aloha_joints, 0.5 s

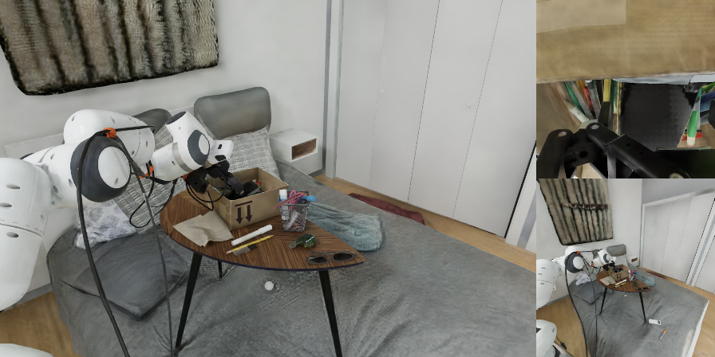R joints 22 50 -19 -69 -14 139 57, 855 81 75, 45 -31 -84, 57 82 0, 88. Camera -86 -455 607, 83 38 -41, 41 -91 -1
[0.392, 0.880, -0.333, -1.212, -0.243, 2.430, 1.001, 1.00]

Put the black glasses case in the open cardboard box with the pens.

[0.495, 0.654, -0.362, -1.363, -0.282, 2.325, 1.024, 1.00]
